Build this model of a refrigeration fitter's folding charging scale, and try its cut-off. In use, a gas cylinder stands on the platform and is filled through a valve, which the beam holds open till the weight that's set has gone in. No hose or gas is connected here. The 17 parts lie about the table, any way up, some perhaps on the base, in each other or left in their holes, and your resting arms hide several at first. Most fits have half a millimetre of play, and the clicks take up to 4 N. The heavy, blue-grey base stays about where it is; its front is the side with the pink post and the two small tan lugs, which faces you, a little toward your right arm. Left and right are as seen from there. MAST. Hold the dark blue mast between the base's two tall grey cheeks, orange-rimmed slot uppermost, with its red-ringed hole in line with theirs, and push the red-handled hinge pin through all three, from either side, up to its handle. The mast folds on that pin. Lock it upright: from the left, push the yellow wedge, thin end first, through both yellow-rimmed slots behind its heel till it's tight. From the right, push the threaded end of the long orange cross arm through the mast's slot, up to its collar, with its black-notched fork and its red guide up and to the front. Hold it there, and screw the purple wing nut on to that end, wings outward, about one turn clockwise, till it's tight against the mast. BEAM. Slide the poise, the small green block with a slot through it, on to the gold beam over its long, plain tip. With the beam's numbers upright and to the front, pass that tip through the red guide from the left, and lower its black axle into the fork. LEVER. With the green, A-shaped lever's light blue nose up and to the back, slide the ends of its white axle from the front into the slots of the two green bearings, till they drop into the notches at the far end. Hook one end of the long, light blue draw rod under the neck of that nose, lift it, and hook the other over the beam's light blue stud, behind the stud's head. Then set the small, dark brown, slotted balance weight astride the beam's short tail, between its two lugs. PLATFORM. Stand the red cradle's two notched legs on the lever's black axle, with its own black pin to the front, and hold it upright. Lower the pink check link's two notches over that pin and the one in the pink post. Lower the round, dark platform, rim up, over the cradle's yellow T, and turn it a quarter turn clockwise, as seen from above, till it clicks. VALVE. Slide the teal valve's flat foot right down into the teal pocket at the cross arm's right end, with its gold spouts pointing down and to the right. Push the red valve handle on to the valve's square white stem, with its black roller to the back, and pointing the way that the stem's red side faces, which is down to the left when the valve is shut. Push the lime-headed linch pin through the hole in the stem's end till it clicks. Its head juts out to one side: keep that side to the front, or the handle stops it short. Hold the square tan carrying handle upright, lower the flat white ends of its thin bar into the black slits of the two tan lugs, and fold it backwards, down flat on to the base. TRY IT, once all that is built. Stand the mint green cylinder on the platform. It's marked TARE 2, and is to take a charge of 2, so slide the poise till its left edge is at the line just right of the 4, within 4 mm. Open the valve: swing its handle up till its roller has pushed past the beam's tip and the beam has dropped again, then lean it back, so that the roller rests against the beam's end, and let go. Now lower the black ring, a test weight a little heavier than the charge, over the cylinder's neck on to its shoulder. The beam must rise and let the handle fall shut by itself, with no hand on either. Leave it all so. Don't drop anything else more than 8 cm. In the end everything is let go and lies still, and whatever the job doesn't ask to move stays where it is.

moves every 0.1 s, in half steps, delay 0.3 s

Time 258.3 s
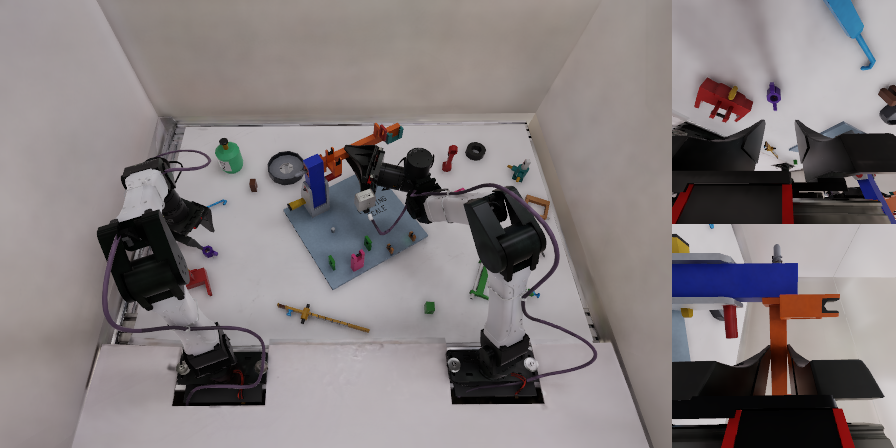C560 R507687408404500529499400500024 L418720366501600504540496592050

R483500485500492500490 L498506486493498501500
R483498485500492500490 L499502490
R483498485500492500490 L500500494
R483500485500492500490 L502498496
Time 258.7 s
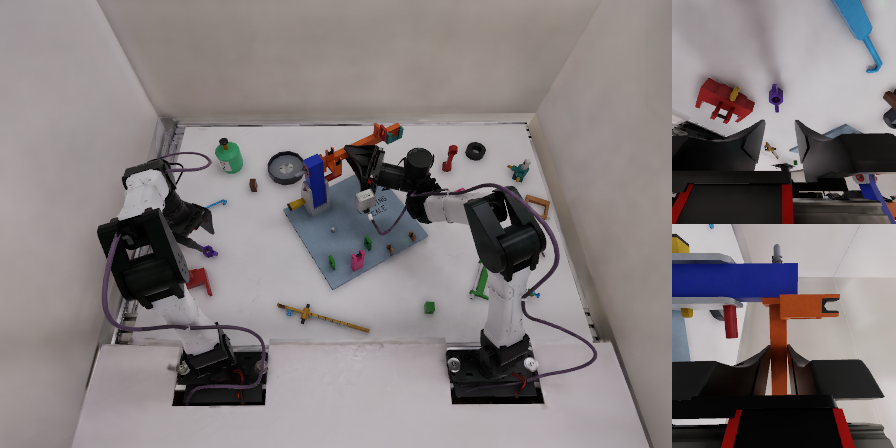C560 R507687408404500529499400500024 L418721365501600501539499592050

R483500485500492500490 L503498497
R483498485500492500490 L503498497
R483498485500492500490 L503498497
R483498485500492500490
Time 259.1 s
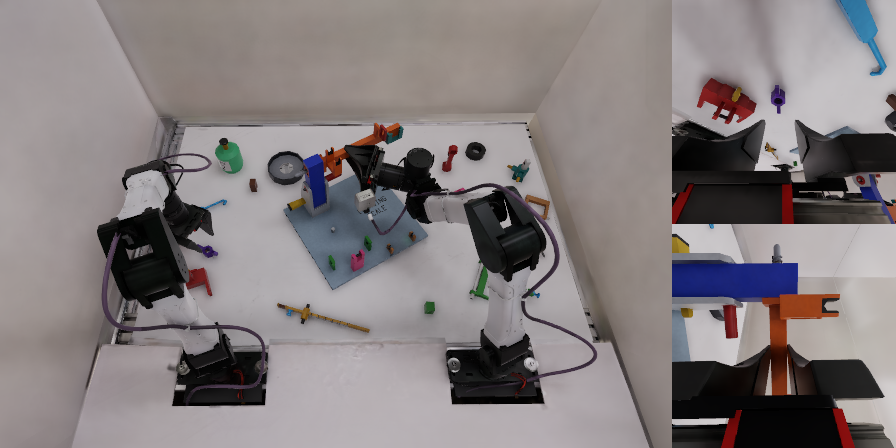C560 R507687408404500529499400500024 L417722364500600500538500592050

R483498485500492500490
R483500485500492500490
R483500485500492500490
R483498485500492500490
R483500485500492500490
R483500485500492500490 L497516506504502502500
R483498485500492500490 L494532511506502503500
R483498485500492500490 L493530513507502502500
R483500485500492500490 L491530520508502503500
R483498485500492500490 L491534520508500503500
R483498485500492500490 L492530515
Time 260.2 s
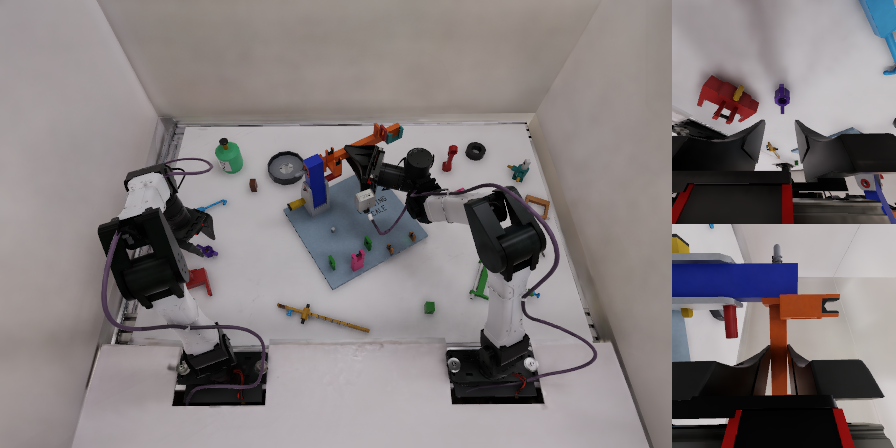C560 R507687408404500529499400500024 L418724362501600498538502592050

R483498485500492500490 L493532513
R483500485500492500490 L491528514504502502500
R483500485500492500490 L491526514
R483498485500492500490 L493526513
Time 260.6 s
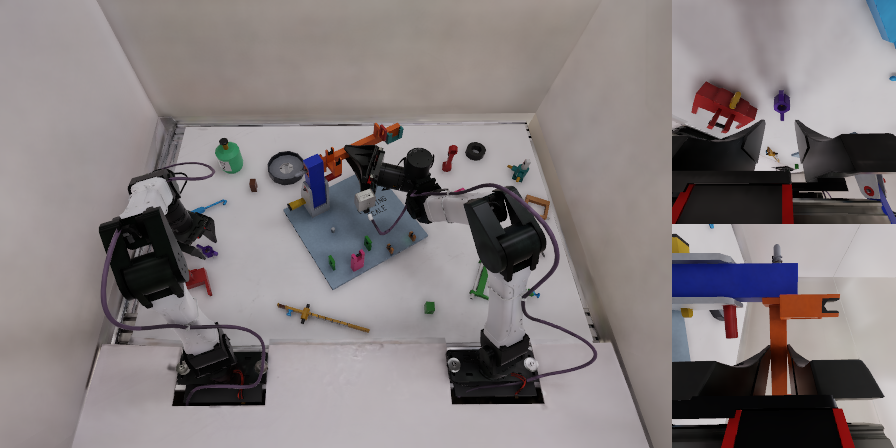C560 R507687408404500529499400500024 L418728362501600499538501592050

R483498485500492500490 L491526511
R483498485500492500490 L491522511
R483500485500492500490 L493524510503500500500
R483498485500492500490 L493524507
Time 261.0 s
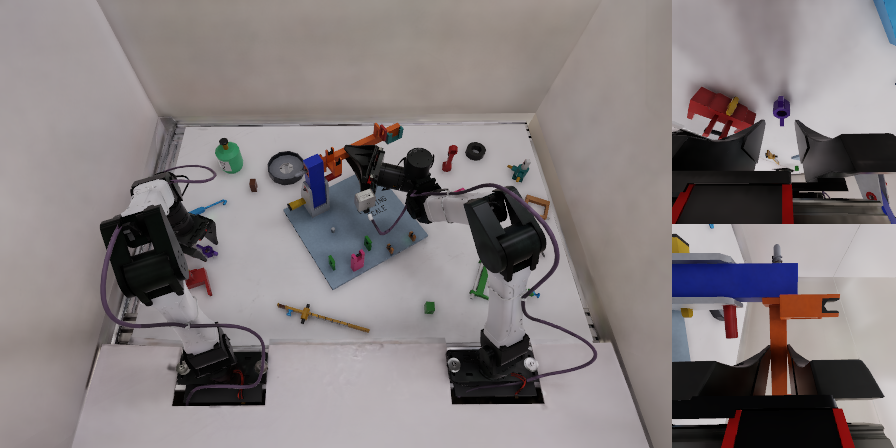C560 R507687408404500529499400500024 L418730362501600499538501592050

R483498485500492500490 L493520507
R483498485500492500490 L494514508
R483500485500492500490 L493508513
R483500485500492500490 L494508514
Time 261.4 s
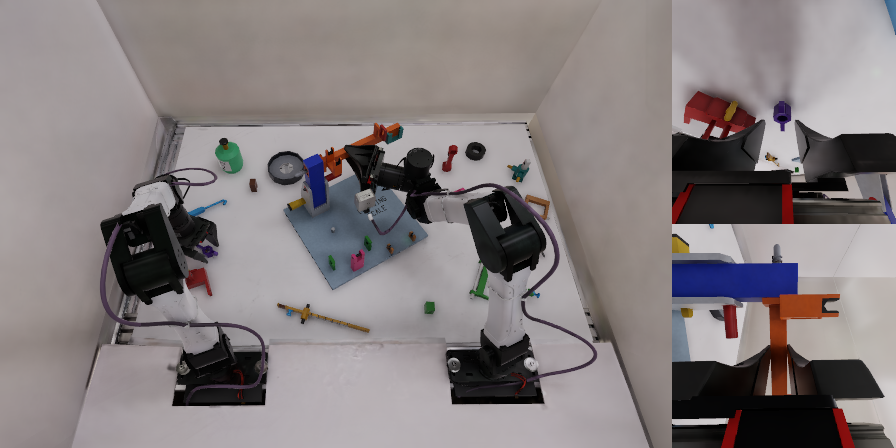C560 R507687408404500529499400500024 L418733362501600498538501592050

R483498485500492500490 L494508511
R483500485500492500490 L494508511
R483500485500492500490 L494506511
R483500485500492500490 L497504508
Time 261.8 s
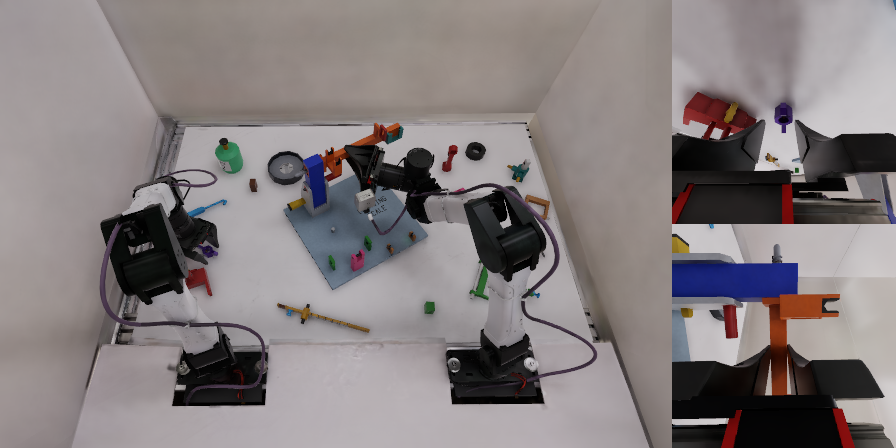C560 R507687408404500529499400500024 L418733362501600498538501593050

R483498485500492500490 L498502504
R483500485500492500490
R483500485500492500490
R483500485500492500490
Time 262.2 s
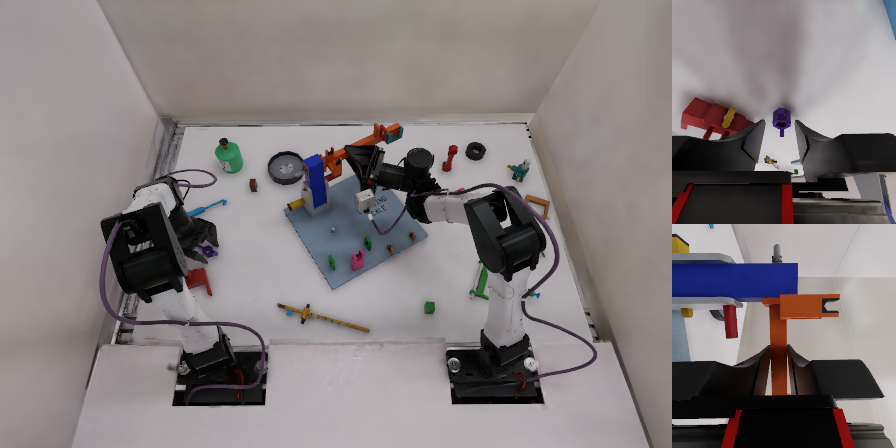C560 R507687408404500529499400500024 L417735363501600500538500593050

R483500485500492500490 L500498500499502501460
R483500485500492500490 L500498500499502501460
R483498485500492500490 L500498500499502501460
R483498485500492500490 L501498501500500500475
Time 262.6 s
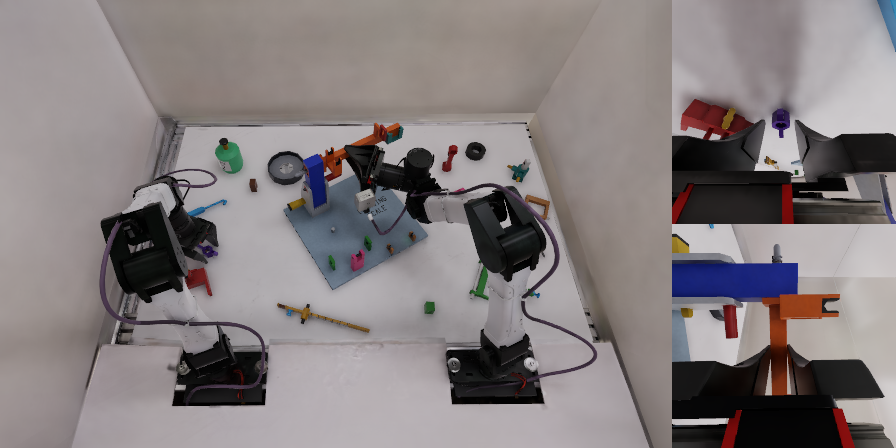C560 R507687408404500529499400500024 L417735363500600500538500592045

R483500485500492500490 L501498501500500500475
R483498485500492500490 L501498501500500500475
R483498485500492500490
R483500485500492500490
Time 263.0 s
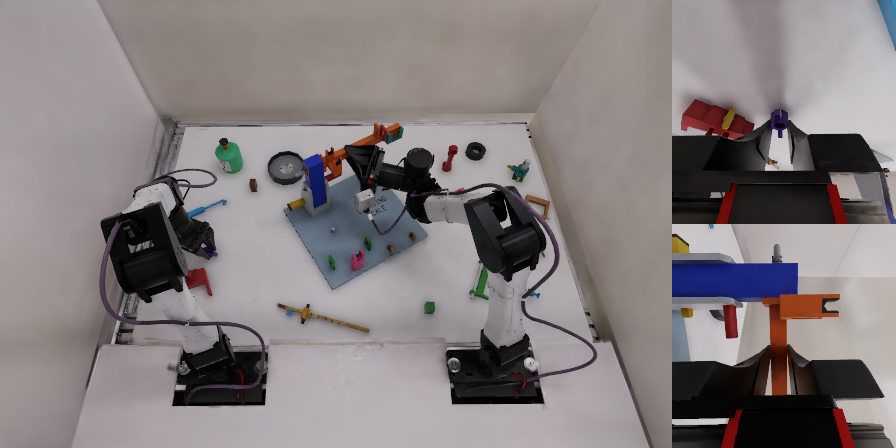C560 R507687408404500529499400500024 L417734363500600500539500592025

R483500485500492500490
R483500485500492500490
R483498485500492500490
R483498485500492500490
R483500485500492500490
R483498485500492500490
R483500485500492500490
R483498485500492500490
R483500485500492500490
R483498485500492500490
R483498485500492500490 L511468498500502494490
R483498485500492500490 L521434496502502487490
R483500485500492500490 L539416507513506476490
R483500485500492500490 L553410516526508467490
R483498485500492500490 L569412520534512460490
R483500485500492500490 L574418526539514457490
R483498485500492500490 L574422532542514455490
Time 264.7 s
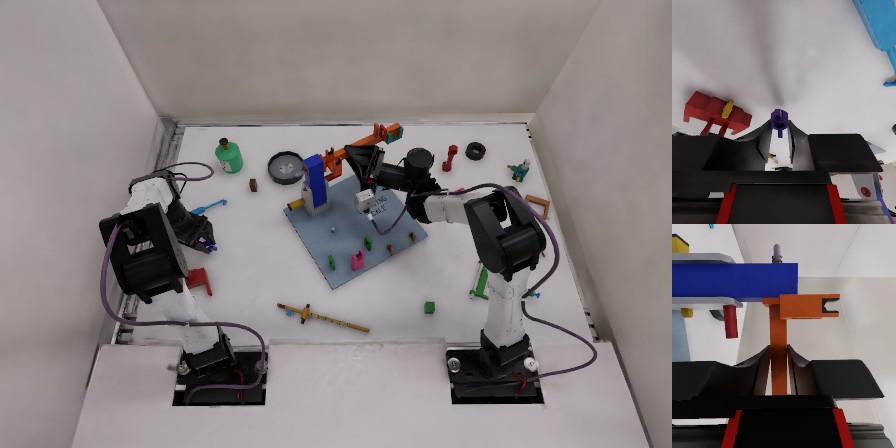C560 R507687408404500529499400500024 L420727366506600504539494592025

R483500485500492500490 L574424535547514453490
R483500485500492500490 L575424536548514452490
R483498485500492500490 L575426536548514452490
R483500485500492500490 L577428535548512452490
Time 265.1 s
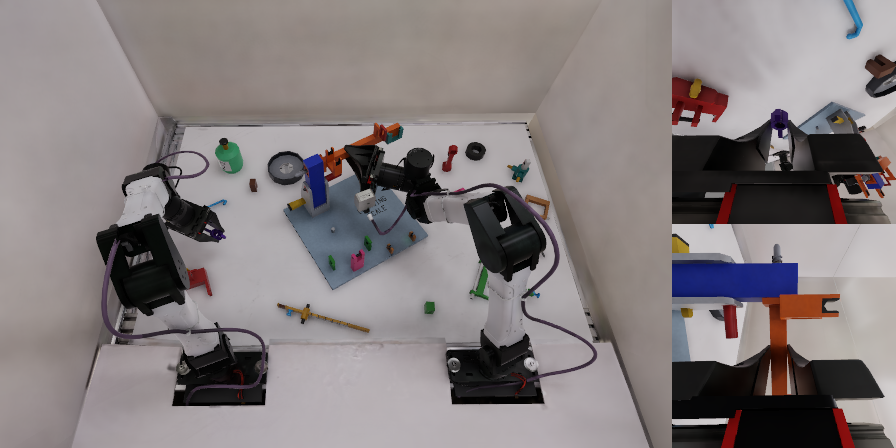C560 R507687408404500529499400500024 L429717369526595519540472587025

R483498485500492500490 L578430536550512451490
R483498485500492500490 L577426538550510451490
R483500485500492500490 L574422540552510451490
R483498485500492500490 L575418542554510449490
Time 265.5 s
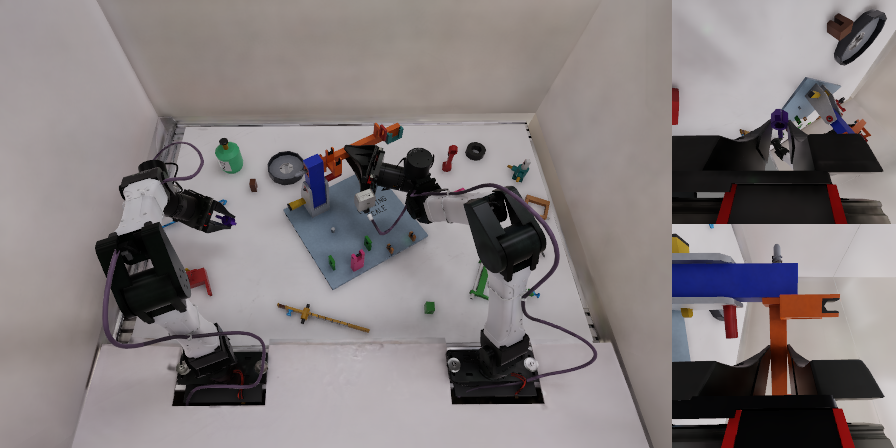C560 R507687408404500529499400500024 L438709374545582535535448578025

R483500485500492500490 L575416542555512451490
R483500485500492500490 L577414540555514451490
R483498485500492500490 L574410540555516451490
R483498485500492500490 L571418529552518453490
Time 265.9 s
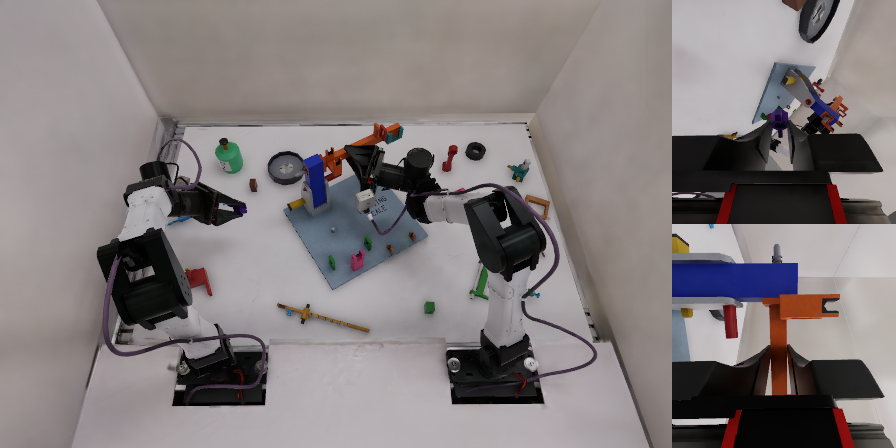C560 R507687408404500529499400500024 L445702379559566547525430567025

R483498485500492500490 L567424519548520455490
R483500485500492500490 L561430506545522460490
R483500485500492500490 L557432499542522463490
R483498485500492500490 L550440494539522469490
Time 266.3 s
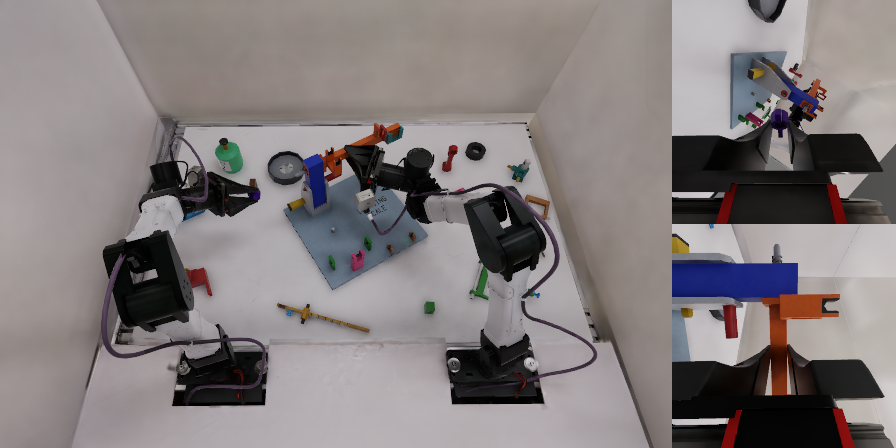C560 R507687408404500529499400500024 L455695385573541555510414550025

R483500485500492500490 L548448490535520473490
R483498485500492500490 L543460487530520477490
R483500485500492500490 L540468484526518478490
R483500485500492500490 L534474487523514481490
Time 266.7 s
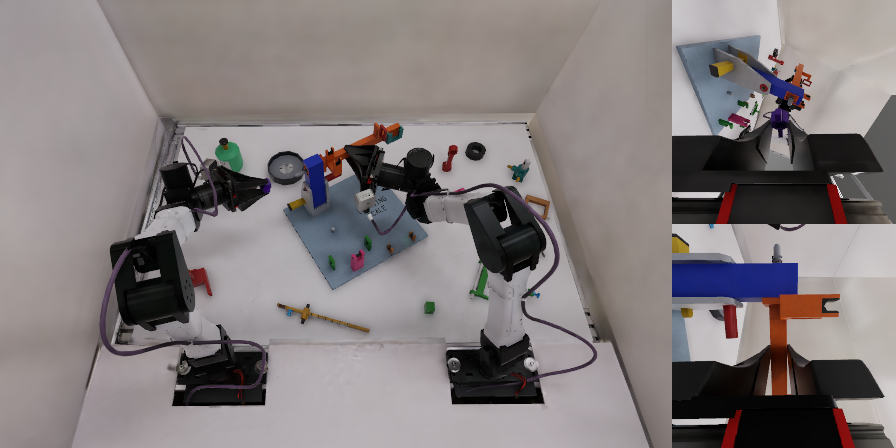C560 R507687408404500529499400500024 L462689387581521555499407537025

R483498485500492500490 L530478488523510484490
R483500485500492500490 L529480490522508485490
R483500485500492500490 L529482490520508486490
R483498485500492500490 L529488492517506489490
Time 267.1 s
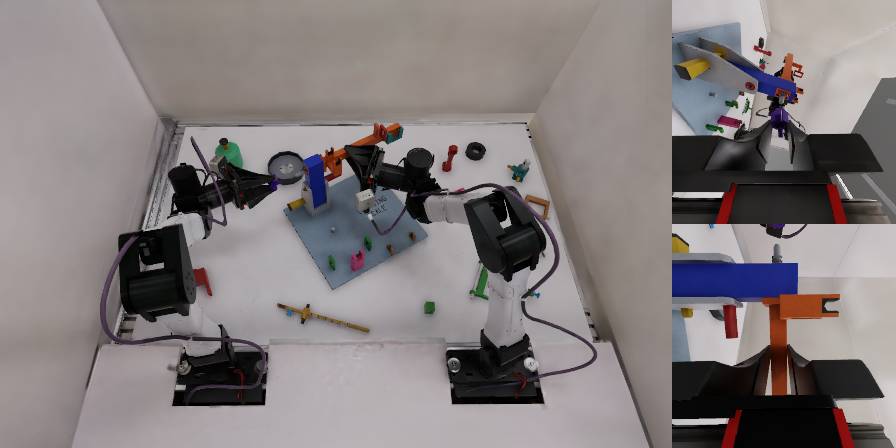C560 R507687408404500529499400500024 L466687387584511553493405531025

R483498485500492500490 L528492495514504492490
R483500485500492500490 L526496498511502495490
R483498485500492500490 L519496496510502496490
R483500485500492500490 L517498495509502497490
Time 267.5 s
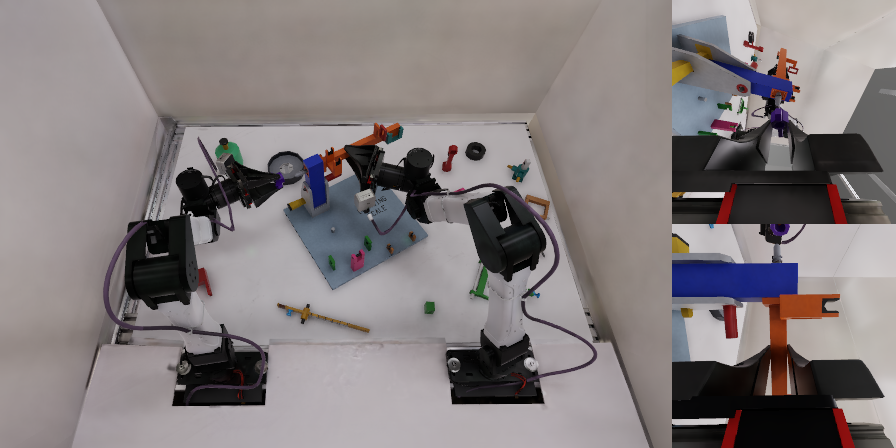C560 R507687408404500529499400500024 L470686388586502551487404526025

R483500485500492500490 L517500495508502500490
R483498485500492500490 L521502496507502502490
R483500485500492500490 L520504498507502502490
R483500485500492500490 L514502498507500502490
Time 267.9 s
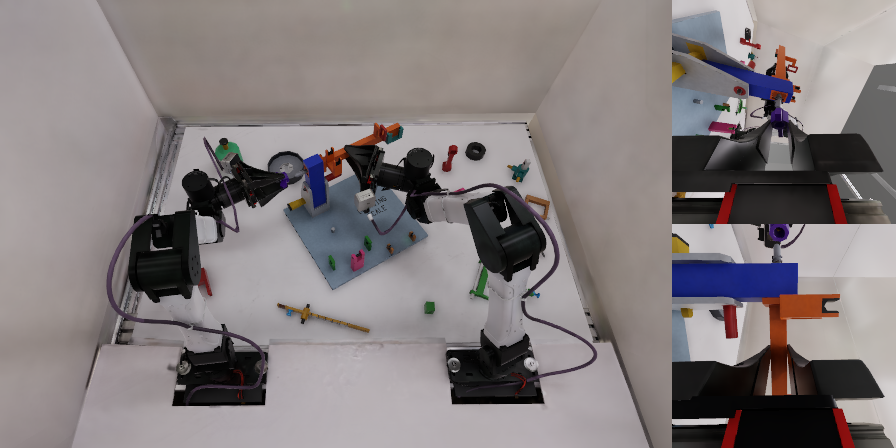C560 R507687408404500529499400500024 L472687389587501550486404525025

R483498485500492500490 L510500499508500503490
R483498485500492500490 L506496497510500502490
R483500485500492500490 L507494496510500502490
R483498485500492500490 L507494496510500502490
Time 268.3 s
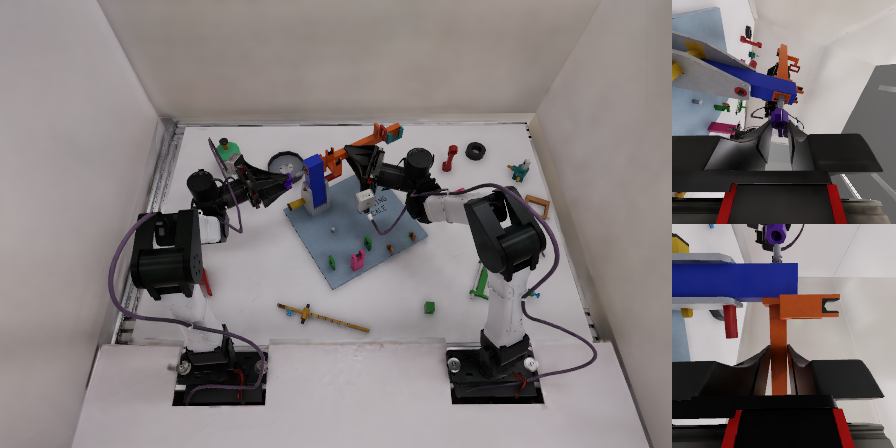C560 R507687408404500529499400500024 L474688389587501549486405527025

R483500485500492500490 L507494496510500502490
R483498485500492500490 L506494495510502502490
R483498485500492500490 L502496496508500503490
R483500485500492500490 L500498497506500503490
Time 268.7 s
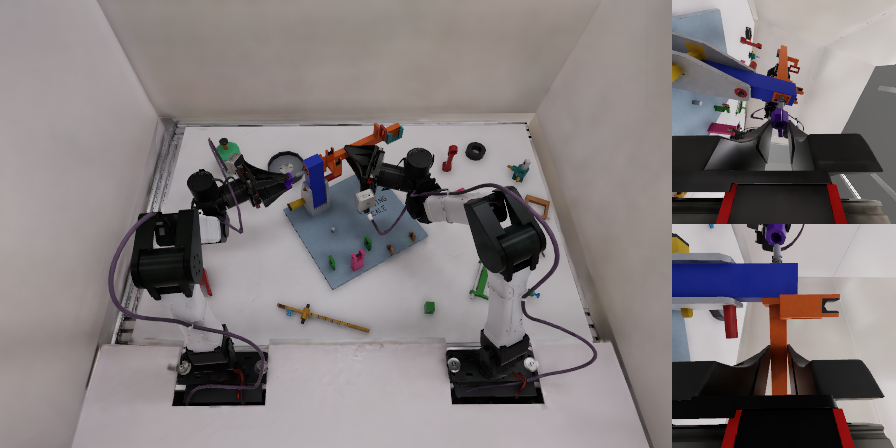C560 R507687408404500529499400500024 L474688389587501550486404526025

R483500485500492500490
R483498485500492500490
R483500485500492500490
R483500485500492500490
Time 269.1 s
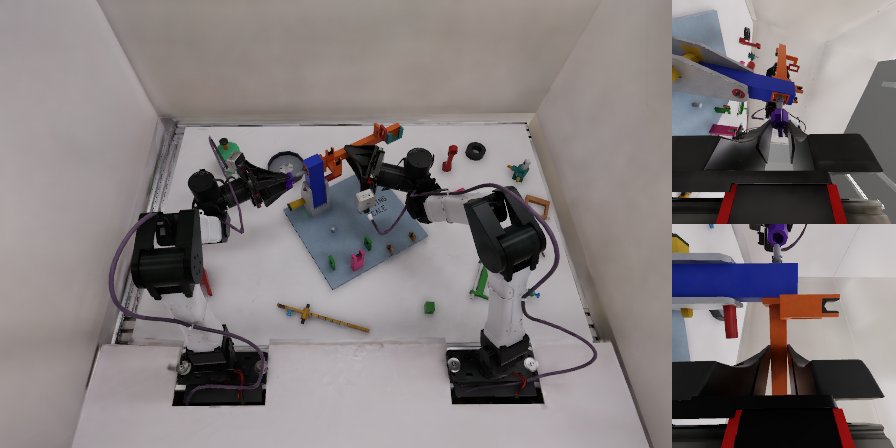C560 R507687408404500529499400500024 L475687389587500549487403523025

R483498485500492500490 L503500497
R483498485500492500490 L506500497499500499490
R483500485500492500490 L506500500
R483498485500492500490 L506500500
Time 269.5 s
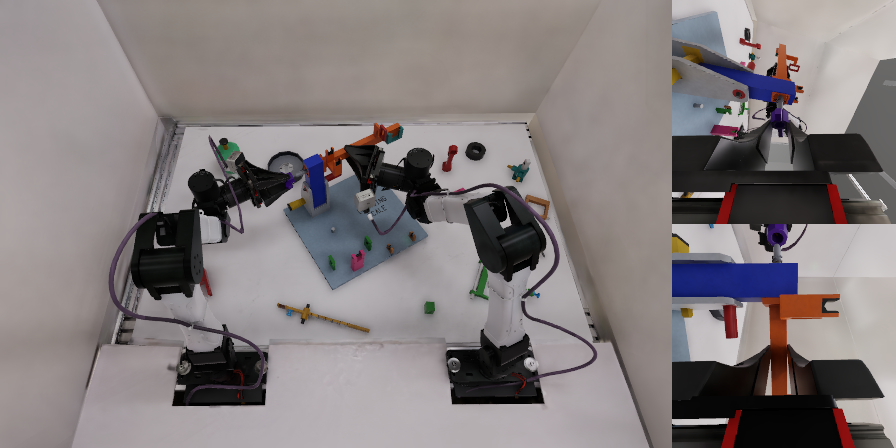C560 R507687408404500529499400500024 L475687389587500549488403522025

R483498485500492500490
R483498485500492500490
R483500485500492500490
R483500485500492500490 L503500500
R483500485500492500490
R483500485500492500490
R483498485500492500490
R483500485500492500490
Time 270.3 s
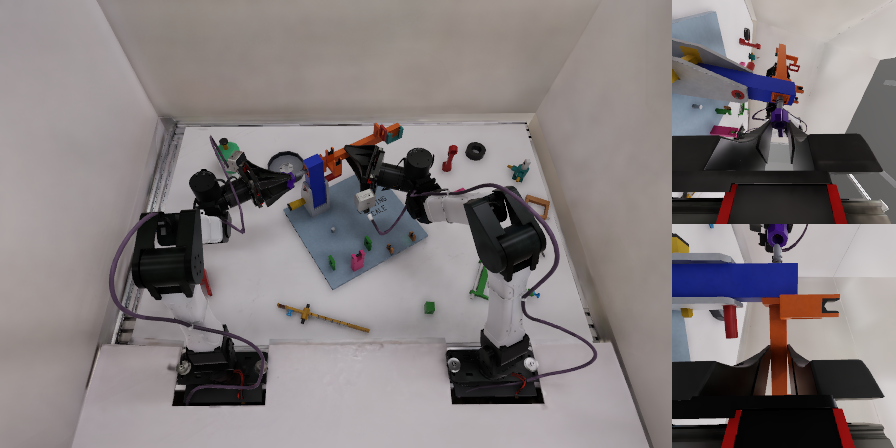C560 R507687408404500529499400500024 L476687389587500549488403521025

R483498485500492500490 L501502501
R483500485500492500490
R483500485500492500490
R483500485500492500490
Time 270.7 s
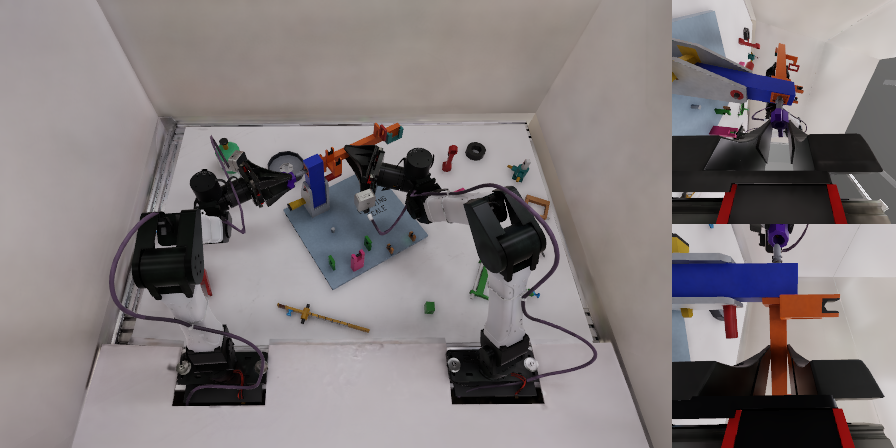C560 R507687408404500529499400500024 L476687389587500549487403521025

R483498485500492500490
R483498485500492500490 L501502501
R483498485500492500490
R483500485500492500490
R483498485500492500490
R483500485500492500490
R483500485500492500490
R483498485500492500490
R483500485500492500490
R483500485500492500490
R483500485500492500490
R483500485500492500490
R483498485500492500490 L500500500
R483498485500492500490 L500500500
R483500485500492500490 L501500501
R483498485500492500490
R483498485500492500490
R483500485500492500490
R483500485500492500490
R483500485500492500490
R483500485500492500490 L501500501
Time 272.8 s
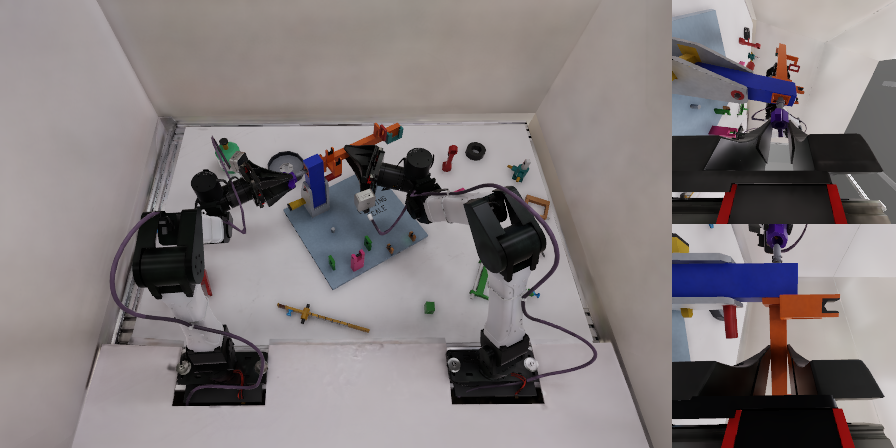C560 R507687408404500529499400500024 L477688389587500549487403522025

R483500485500492500490
R483500485500492500490
R483500485500492500490
R483498485500492500490 L500498503
R483498485500492500490
R483500485500492500490
R483500485500492500490 L501498501
R483500485500492500490 L501498501
R483500485500492500490
R483500485500492500490 L501500501
R483498485500492500490
R483500485500492500490 L501500501
R483500485500492500490
R483500485500492500490
R483500485500492500490 L501500501
R483498485500492500490
R483498485500492500490 L501500501
R483498485500492500490 L501500501
R483500485500492500490 L501502501
R483500485500492500490 L504502502
R483500485500492500490 L506500503
R483498485500492500490 L506500503
R483500485500492500490 L507498504
R483500485500492500490 L508500506
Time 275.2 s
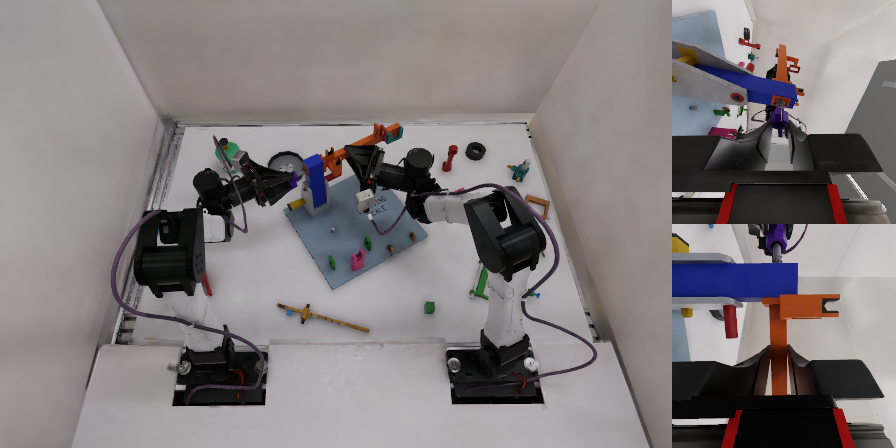C560 R507687408404500529499400500024 L477688390587500549487403523025

R483498485500492500490 L507500504
R483500485500492500490 L503500503
R483500485500492500490 L500498500
R483500485500492500490 L499498501
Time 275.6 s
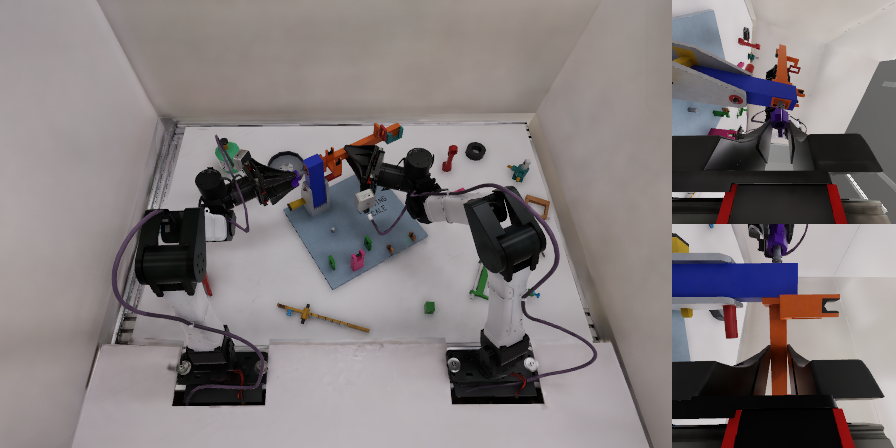C560 R507687408404501529499400500024 L479688390587500549487403523025

R483498485500492500490
R483500485500492500490
R483498485500492500490
R483500485500492500490
R483498485500492500490 L501498501
R483498485500492500490 L506498503
R483500485500492500490 L507498504
R483498485500492500490 L510500505
R483500485500492500490 L511502503
R483500485500492500490 L510504505
R483500485500492500490 L513504505
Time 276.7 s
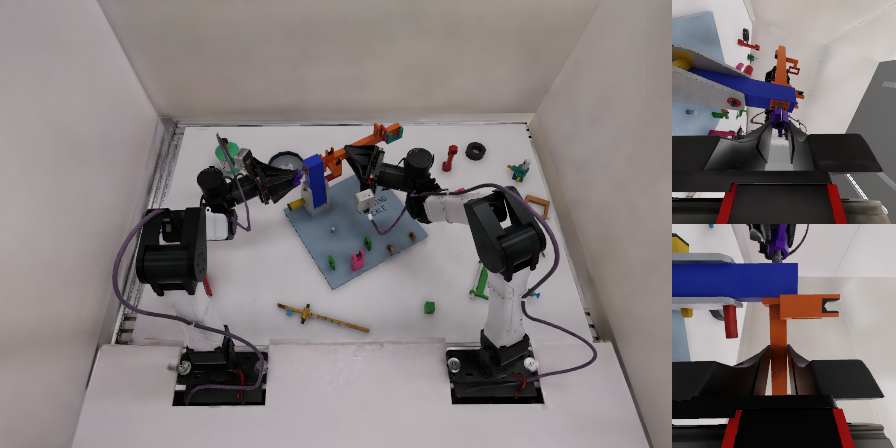C560 R507687408404501529499400500024 L479687391587500550487403522025

R483498485500492500490 L500500500
R483498485500492500490
R483500485500492500490 L499500499
R483500485500492500490
R483500485500490500490 L499502499
R483500485500490500490 L500504500
R483498485500492500490 L500504500535500519490
R483498485500492500490 L500504500567498539490
R483500485500490500490 L499504499597498557490
R483500485500492500490 L499500499611498566490
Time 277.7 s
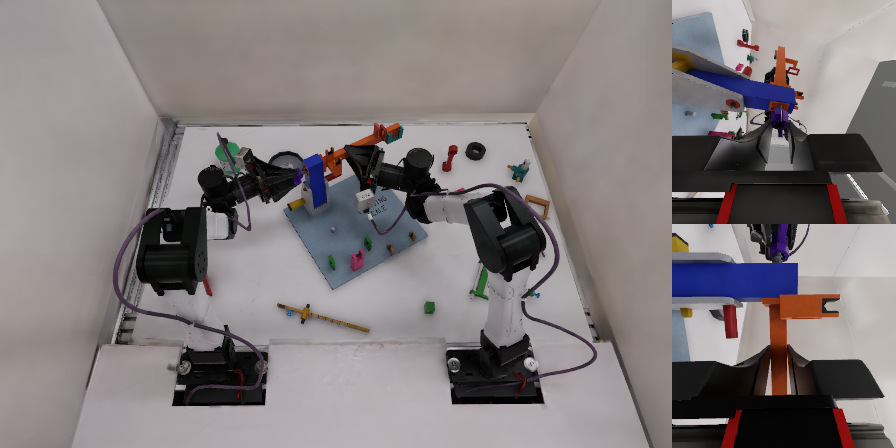C560 R507687408404501529499400500024 L480687391587500550488403521025

R483500485500490500490 L499498499621498570490
R483498485500490500490 L503498500624498573490
R483498485500492500490 L504496502627498573490
R483498485500492500490 L507494502627498573490
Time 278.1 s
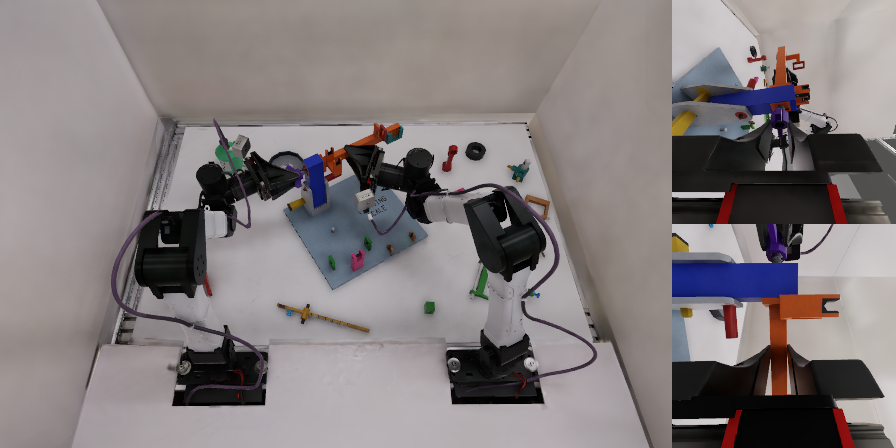C560 R507687408404501529499400500024 L480688392587500550511402481025

R483498485500492500490 L506496500627498573490
R483498485500490500490 L507496499629498573490
R483498485500490500490 L506496497629496573490
R483498485500490500490 L506496497629496573490
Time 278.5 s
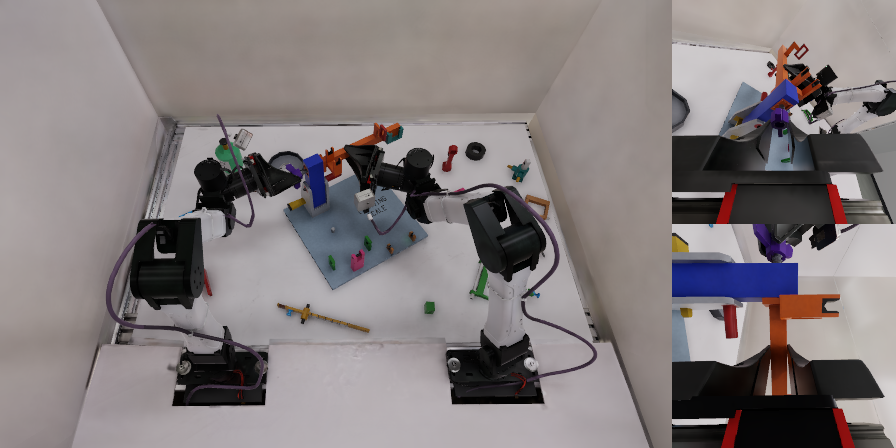C560 R507687408404501529499400500024 L479688392587501549541443429025

R483498485500490500490 L503496497629496573490
R483498485500490500490 L500498497629496573490
R483500485500490500490 L497498497629496573490
R485498484500490500490 L500498497629498573490
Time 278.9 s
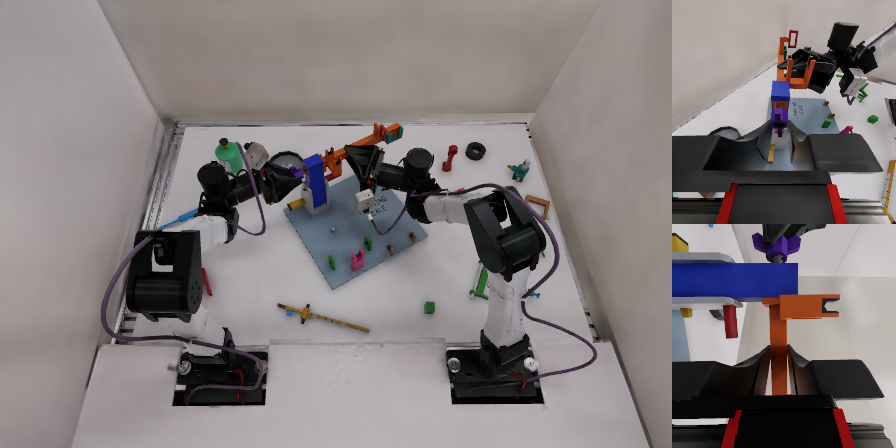C560 R507687408404501529499400500024 L481688392587500550550500413025

R483498485500490500490 L504496499628498572490
R483498485500492500490 L504496499628498572490
R483498485500490500490 L504498499628496572490
R483498485500490500490 L506498500629496573490
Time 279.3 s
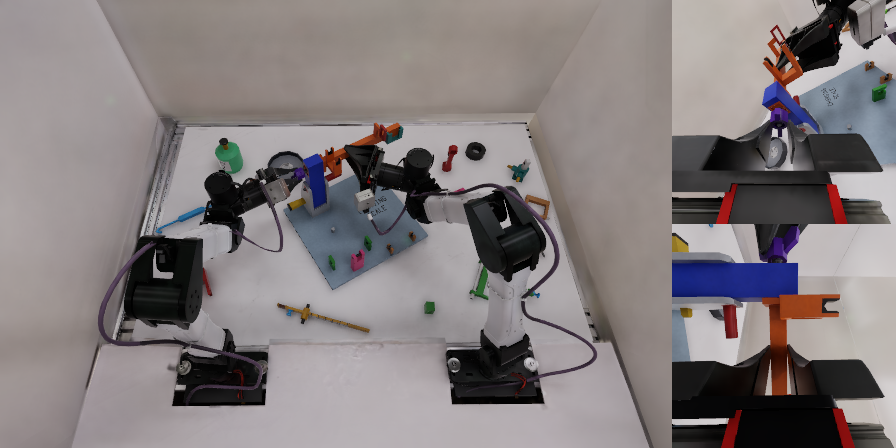C560 R507687408404501529499400500024 L481688392587500550535570438025

R485498484500490500490 L504498499629498573490
R485498484500490500490 L504498499628496572490
R485498484500490500490 L503498497593496552490
R485500484500490500490 L502498496560496531490
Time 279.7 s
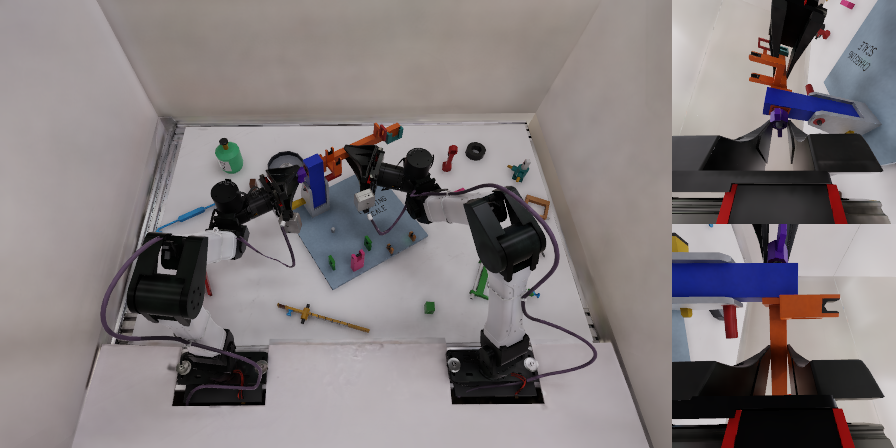C560 R507687408404501529499400500024 L482688393587500549510598483025

R485500484500490500490 L497498494531496515490
R485498484500490500490 L496500493517498506490
R485498484500490500490 L500500500500500500490
R483498485500490500490 L500500500500500500490
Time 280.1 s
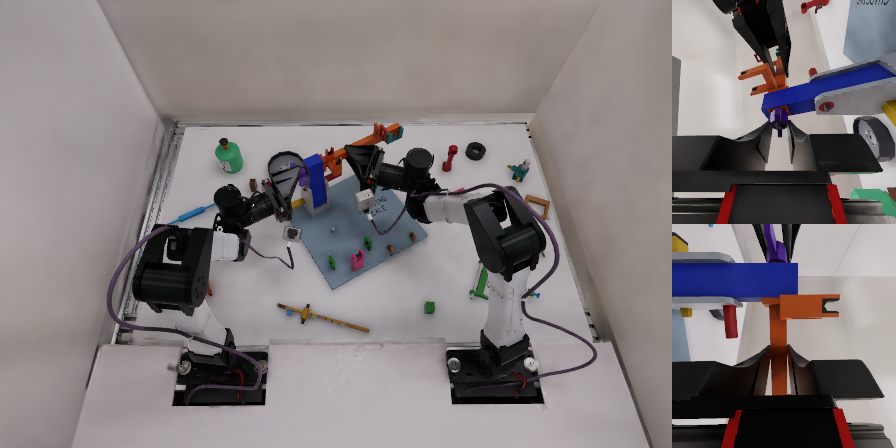C560 R507687408404501529499400500024 L482688393587500549485595527025

R485498484500490500490
R485498484500490500490
R485498484500490500490
R485498484500490500490
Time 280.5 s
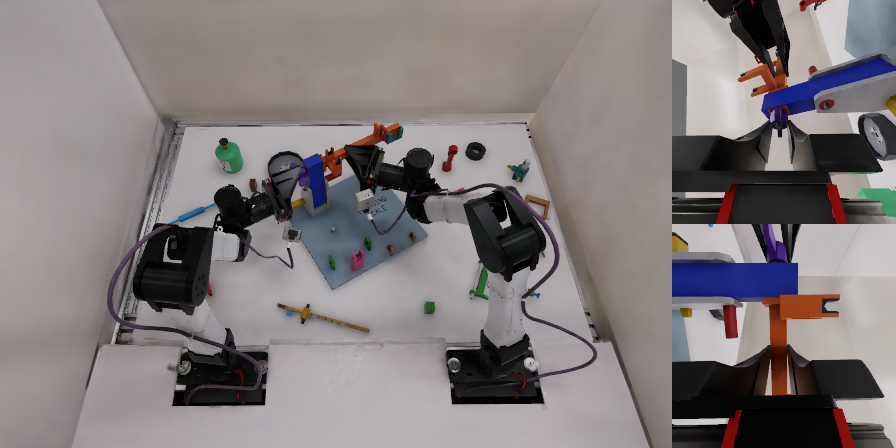C560 R507687408404501529499400500024 L482688393587500549484594529025

R485498484500490500490
R485500484500490500490
R483498485500490500490
R485498484500490500490
R485498484500490500490
R485498484500490500490
R485500484500490500490 L500500500499500499540
R485498484500490500490 L500500500499500499540
R485498484500490500490 L500500500499500499540
R485498484500490500490 L500500500499500499521
R485500484500490500490 L500500500499500499517
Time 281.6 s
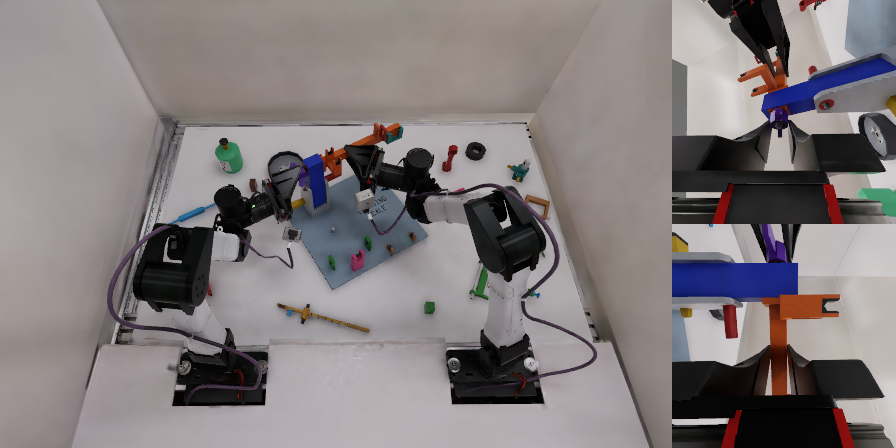C560 R507687408404501529499400500024 L482688393587500549484594529044

R485500484500490500490 L500500500499500499510
R485500484500490500490
R485498484500490500490
R485498484500490500490
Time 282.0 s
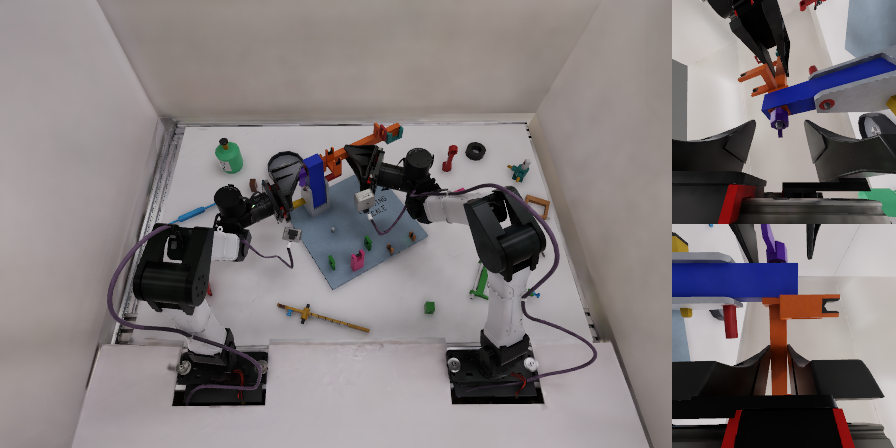C560 R507687408404501529499400500024 L482688393587500549484594529081

R485498484500490500490
R485500484500490500490
R485498484500490500490
R485498484500490500490
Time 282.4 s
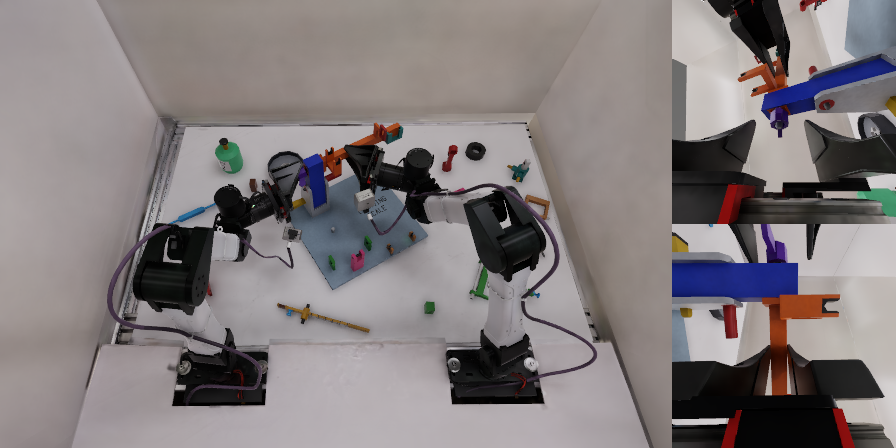C560 R507687408404501529499400500024 L482688393587500549484595528081

R485500484500490500490
R485498484500490500490
R485500484500490500490
R485498484500490500490
R485500484500490500490 L501502499
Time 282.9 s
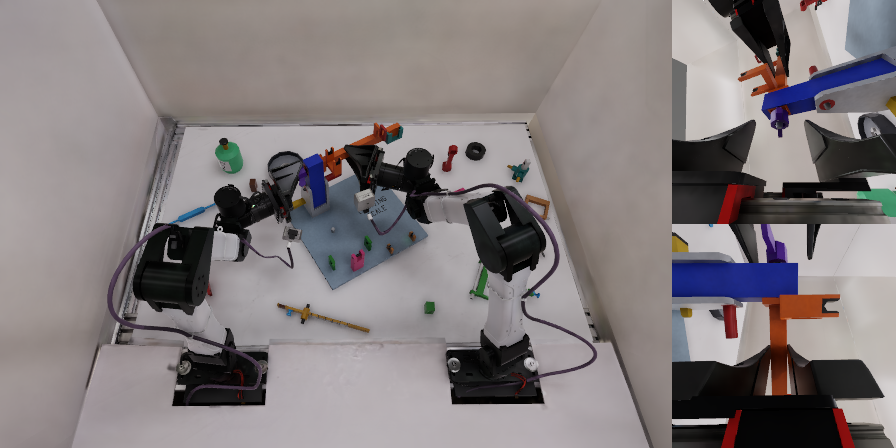C560 R507687408404501529499400500024 L482688393587500549484595529081

R485498484500490500490
R485500484500490500490 L500502497461500479500
R485498484500490500490 L500502497421500457500
R485498484500490500490 L502502496387502436500
R485498484500490500490 L502494496371502427500
R485500484500490500490 L503492497362502421500
R485498484500490500490 L502500496354502418500
R485498484500490500490 L500506492348502418500
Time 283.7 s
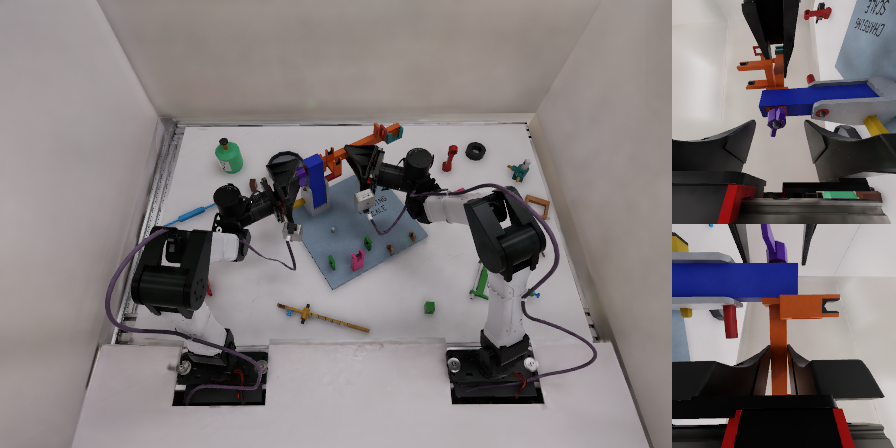C560 R507687408404501529499400500024 L482689393587500550502600497081

R485498484500490500490 L500508489347502416500
R485498484500490500490 L498504489348504418500
R485498484500490500490 L498500486350504416500
R485498484500490500490 L499504484347506416500
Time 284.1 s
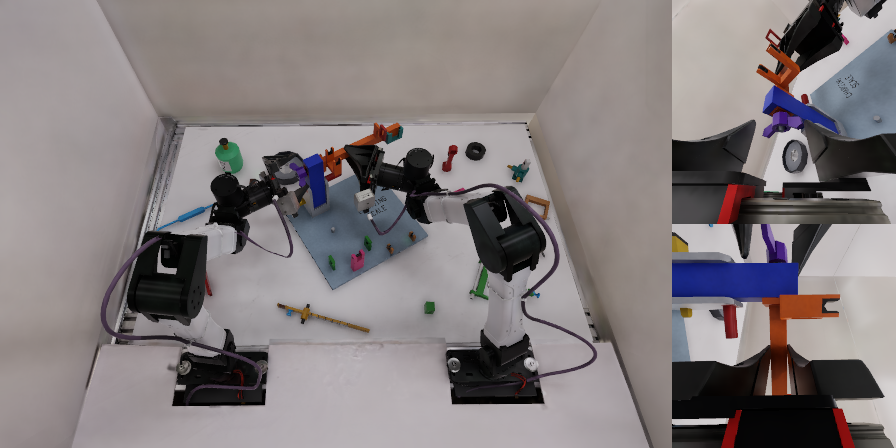C560 R507687408404501529499400500024 L483688394587499550536571439081

R485498484500490500490 L500512486344506416500
R485500484500490500490 L500514486344506416500
R485498484500490500490 L500508486347506416500
R485498484500490500490 L500502486348504415500
